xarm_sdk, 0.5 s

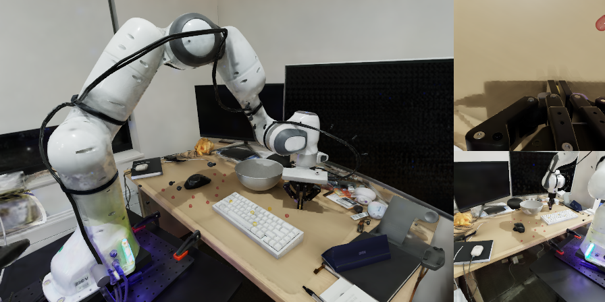R 530 -340 13, 0 0 -100, -26 97 0, 9. Camera -217 -560 503, 76 56 -34, 58 -81 -4
arm.set_servo_cartesian([530.5, -339.8, 13.2, 180.0, 0.1, -164.9])
arm.set_gripper_position(82)

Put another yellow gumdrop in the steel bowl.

arm.set_servo_cartesian([531.3, -332.7, 44.3, 179.9, -0.1, -164.9])
arm.set_gripper_position(3)
